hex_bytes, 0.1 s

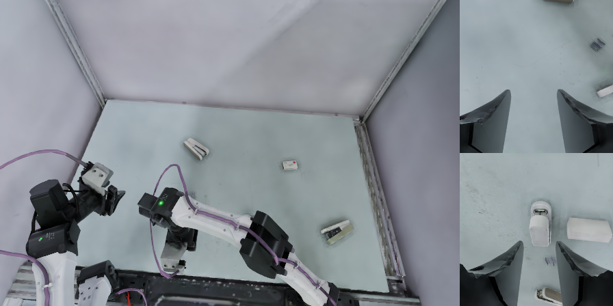R -109 867 274, 8 99 -6, -99 9 8, 36. L -312 726 346, 39 41 83, 86 15 -48, 49. Camera 938, 2 84 54, 100 -2 0

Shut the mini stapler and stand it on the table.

80080E7F07F57FE80095E8008008008008008006DE
